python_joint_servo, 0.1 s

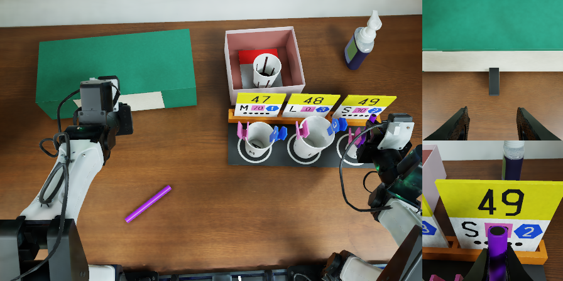R joints -33 79 21 33 -29 -12, 343 -371 124, 94 -2 -35, -2 -100 1, 11. L joints -2 90 55 -19 -4 -4, 403 247 113, 60 5 -80, 9 -100 0, 36. Camera 26 38 897, 35 -2 -93, -4 -100 1
right.servo_j([-0.570, 1.373, 0.362, 0.582, -0.506, -0.215])
right.gripper.move(0.011)
left.servo_j([-0.040, 1.566, 0.968, -0.329, -0.067, -0.066])
left.gripper.move(0.036)

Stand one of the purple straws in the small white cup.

right.servo_j([-0.570, 1.374, 0.362, 0.584, -0.507, -0.215])
right.gripper.move(0.008)
left.gripper.move(0.037)
